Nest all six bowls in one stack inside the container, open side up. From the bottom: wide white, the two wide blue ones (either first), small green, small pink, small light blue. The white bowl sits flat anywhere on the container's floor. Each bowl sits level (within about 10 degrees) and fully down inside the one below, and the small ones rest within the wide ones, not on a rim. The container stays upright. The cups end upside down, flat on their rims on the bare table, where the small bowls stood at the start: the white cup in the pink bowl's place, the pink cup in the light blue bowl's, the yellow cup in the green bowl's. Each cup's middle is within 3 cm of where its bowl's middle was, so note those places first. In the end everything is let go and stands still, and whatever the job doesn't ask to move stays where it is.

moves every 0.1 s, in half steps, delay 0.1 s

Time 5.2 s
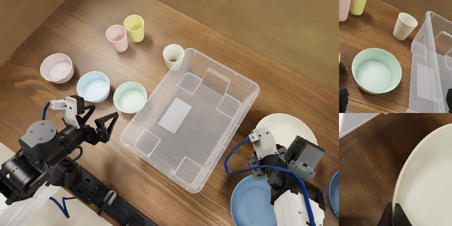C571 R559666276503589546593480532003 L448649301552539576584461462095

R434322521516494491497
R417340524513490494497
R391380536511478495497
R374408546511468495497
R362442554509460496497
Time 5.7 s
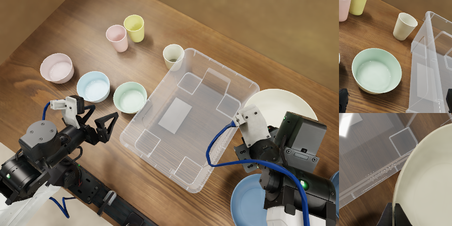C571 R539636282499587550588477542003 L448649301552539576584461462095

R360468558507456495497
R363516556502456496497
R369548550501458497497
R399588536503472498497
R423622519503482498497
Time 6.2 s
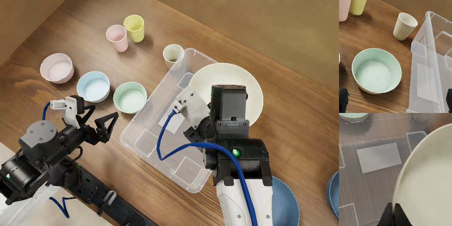C571 R508636294483585551571475566003 L448649301552539576584461462095

R451658493495492496497
R466676482491498497497
R486658480492502496497
R499636481492504496497
R506598484495504496497
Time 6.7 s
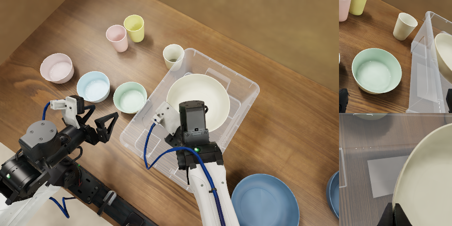C571 R498665296479584551566474570003 L448649301552539576584461462095

R505574487
R505544487
R504524488
R504512488
R504512488
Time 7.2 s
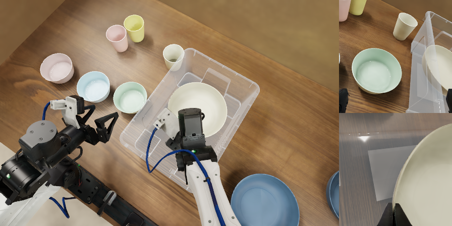C571 R498675296480584550567475570003 L448649301552539576584461462095

R504512488
R504512488
R504510488
R504508488
R505506489
R503506491
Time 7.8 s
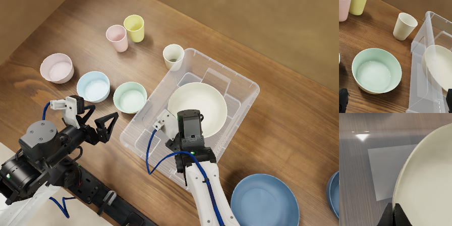C571 R498676295481584551566473570003 L448649301552539576584461462095

R503504493
R504502495
R502502496
R501502497
hold
R501502497498500501537
R499500498498500501537
R498494504501498502523
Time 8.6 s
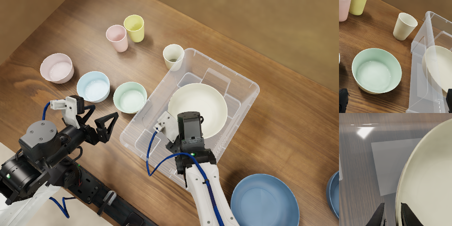C571 R499678293482586548567475570027 L448649301552539576584461462095

R496488515506496501500
R497488514506496501500
R496488512506496498500
R496488512506496498500
R499454516
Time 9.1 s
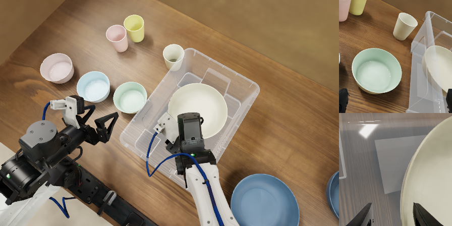C571 R498678293481586548567476570039 L448649301552539576584461462095

R501420516503500498500
R518388487500510493500
R535366463501522487500
R554362438498532480500
R566368430494540477500
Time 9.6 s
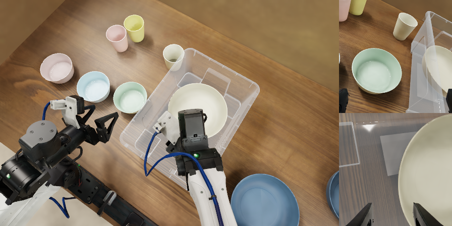C571 R501664286486590541569479569039 L448649301552539576584461462095

R573388415494540477524
R578402405496536481524
R582428387499530484512
R588446381501524487500
R587488366495524486500
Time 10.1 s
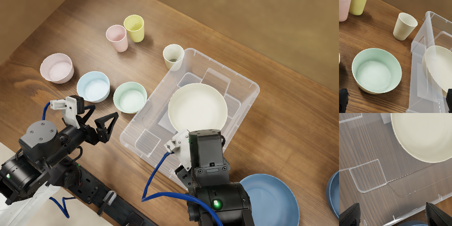C571 R513643264503593535579476557063 L448649301552539576584461462095

R582530355483526485500
R574564358470534482500
R570580366464542479500
R567596383464544479500
R568604394466546482500
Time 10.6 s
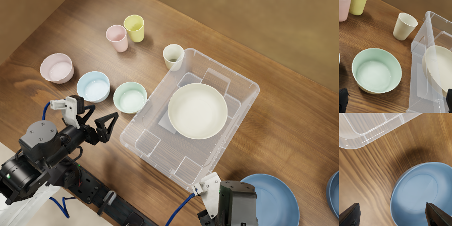C571 R528650237516596521587476543063 L448649301552539576584461462095

R556596430475532485500
R544586465488520489500
R527554483494508492500
R515532480491504494500
R509516484491500494500
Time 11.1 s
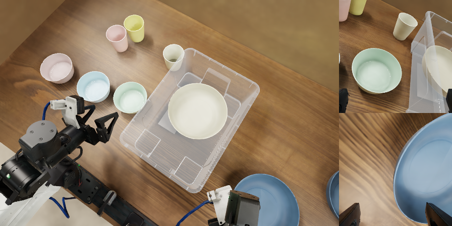C571 R536665228523597509592476530063 L448649301552539576584461462095

R508512487494500495500
R508512487494500495500
R508512487492500496500
R508510490494500495500
R505506494
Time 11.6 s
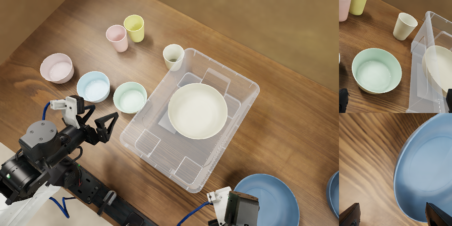C571 R536666227524597507592475530063 L448649301552539576584461462095

R504504495
hold
hold
hold
hold
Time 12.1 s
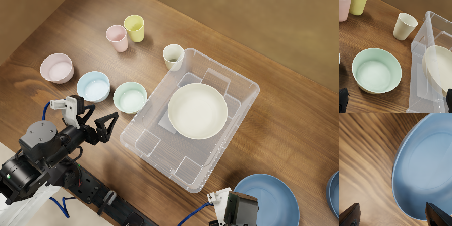C571 R537667226526596506592474530063 L448649301552539576584461462095

R507532503
R515564507
R516576499
R513572494493498505500
R505542494496498505500
R498518494498498504500
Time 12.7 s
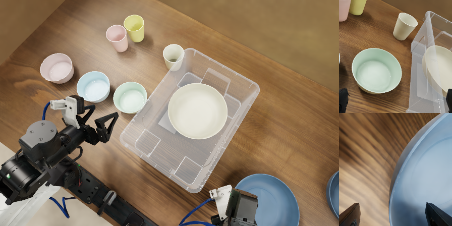C571 R541679228527596506592473529063 L448649301552539576584461462095

R494504499
R495502503
R495500503501498504460
R494500502501498504460
R496500501501500504460
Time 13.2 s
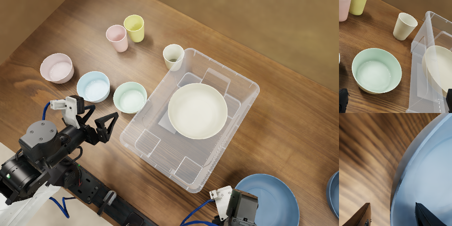C571 R541680227527596505591473530034 L448649301552539576584461462095

R497500502501500504475
R498500501501500502490
hold
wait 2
R510466500
R519432499
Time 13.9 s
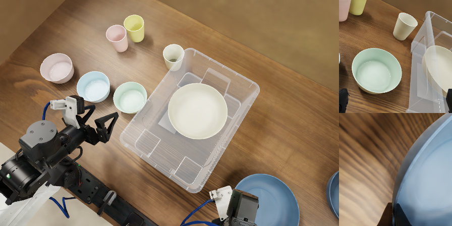C571 R540680227525597505592475531003 L448649301552539576584461462095

R512386521504488499498
R504354551511476495498
R485340574514464493498
R469338578513456494498
R450352589511450495498
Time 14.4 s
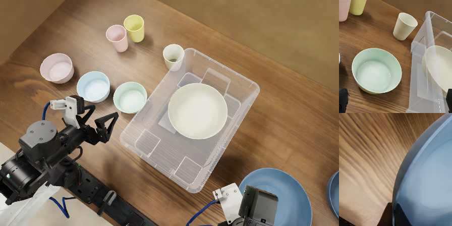C571 R539658230522597505589478540003 L448649301552539576584461462095

R438364597508450494498
R423396610507448495498
R414418618507448495498
R406450624505450497498
R400468626505452497498
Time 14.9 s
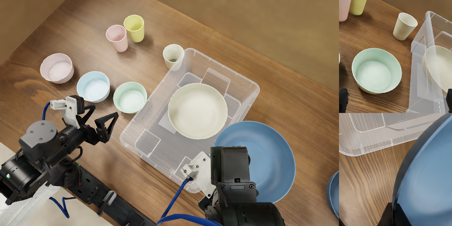C571 R523636251518597515569476569003 L448649301552539576584461462095

R407502626505458497498
R415526630506462498498
R440562624506474498498
R456588616506482498498
R472606597503488498498
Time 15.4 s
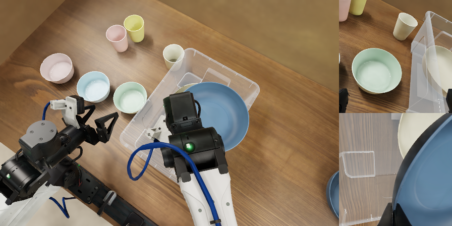C571 R507644277514597520551476583003 L448649301552539576584461462095

R480620580502492496498
R488620542498494497498
R494616512495496496498
R497586495495496496498
R498562497
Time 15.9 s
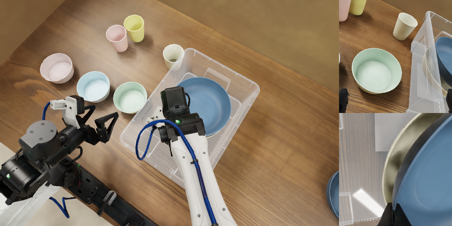C571 R505668290513597522548474584003 L448649301552539576584461462095

R497534499
R497516499
R497508499
R496506501
R496504501
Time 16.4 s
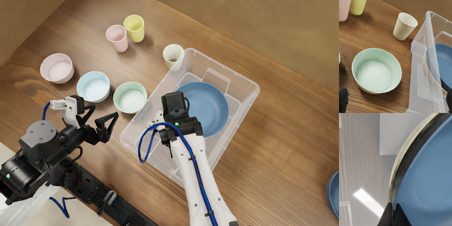C571 R505674289513597521547475585003 L448649301552539576584461462095

R497504499
R497504499
R497504499
hold
hold
hold
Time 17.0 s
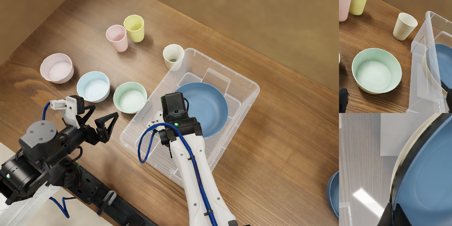C571 R504674289513597521547475585003 L448649301552539576584461462095

hold
hold
hold
R500500500500500500538
R500500500500500500538
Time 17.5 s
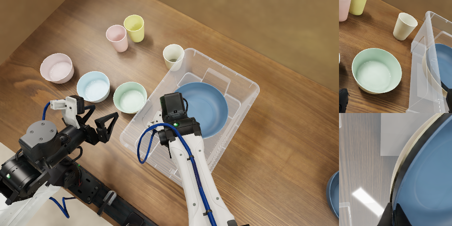C571 R504674290514597521546474585010 L448649301552539576584461462095

R500500500500500500523
hold
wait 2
R501466502500502500500
R502430503500504500500
R529390492503522501500
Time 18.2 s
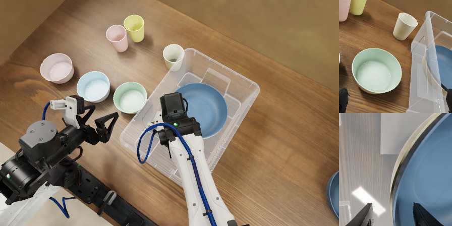C571 R505673288515597519546476585039 L448649301552539576584461462095

R555360488511538502500
R583348472517554503500
R603342465521564502500
R619362451520564501500
R629382440517558500500
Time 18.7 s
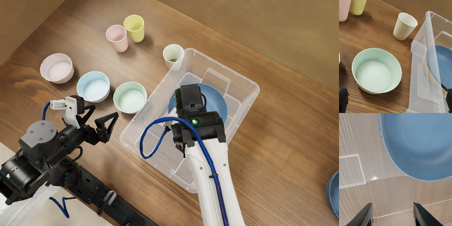C571 R517653280520597511564479573039 L448649301552539576584461462095

R641414429514544500500
R646436423513532498500
R645466411509516499500
R641490402
R636506405500494500524
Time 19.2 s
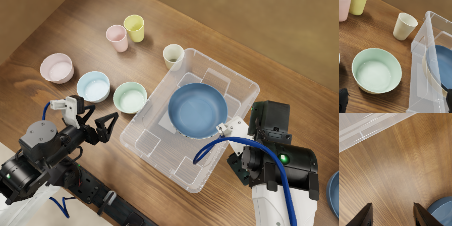C571 R547641265524596510583474550039 L448649301552539576584461462095

R631510409501488502524
R626516412503484501512
R626520415503484501500
R622526416503482501500
R622532420502482503500
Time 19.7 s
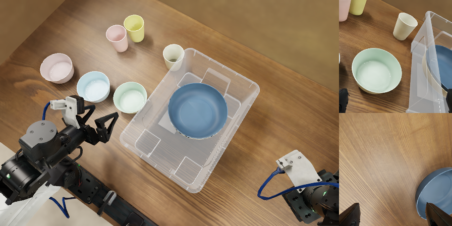C571 R578646246526596509584473547063 L448649301552539576584461462095

R621548421499482506500
R623550424501484504500
R622546434504484499500
R625544445508486497500
R589550474508488497500
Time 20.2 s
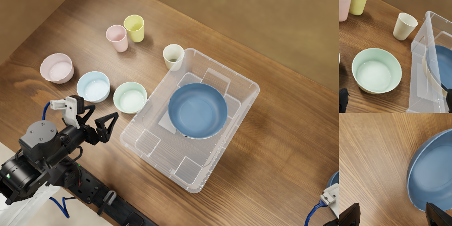C571 R604659228522597508584477550063 L448649301552539576584461462095

R557554497508490497500
R526528506506492498500
R507510503506494501500
hold
hold
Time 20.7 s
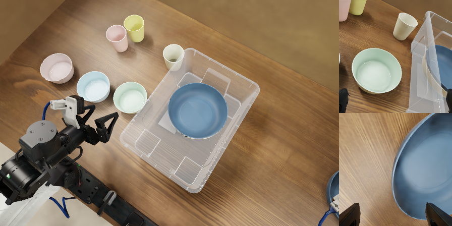C571 R614667226524597510581474553063 L448649301552539576584461462095

hold
hold
hold
hold
hold
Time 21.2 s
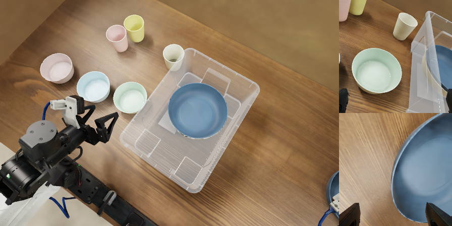C571 R614667227523596512580474554063 L448649301552539576584461462095

hold
hold
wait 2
R508532502
R517564503
R515582504
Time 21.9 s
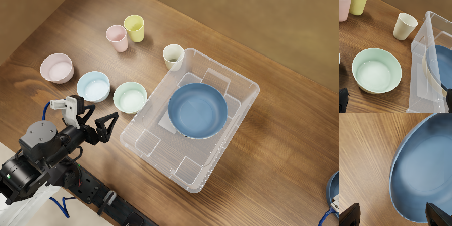C571 R615669227525596513580472553063 L448649301552539576584461462095

R508584504497502507500
R505548504
R502520503
hold
hold
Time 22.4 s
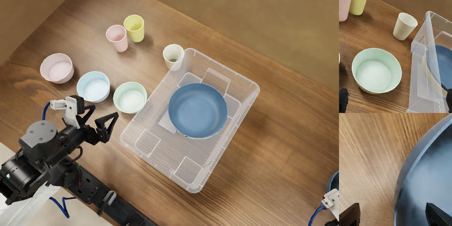C571 R617681227522597512581475553063 L448649301552539576584461462095

hold
hold
R501500502500500500460
R500500500500500500460
R500500500500500500460
R501500502500500500475
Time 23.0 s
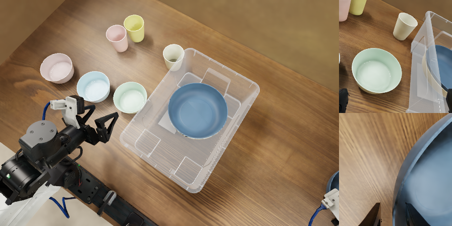C571 R617680227523597512581474553017 L448649301552539576584461462095

R501500502500500500490
hold
hold
hold
R497468507
R492436513
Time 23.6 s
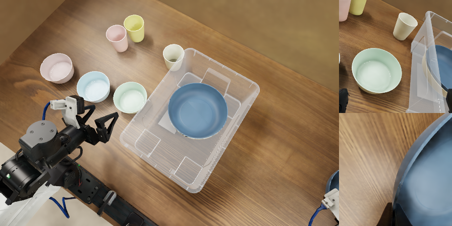C571 R617680227523597512581474553004 L448649301552539576584461462095

R466408531501498497497
R443388552502494492497
R416376575505488487497
R395380580507486485497
R376398574505488489497
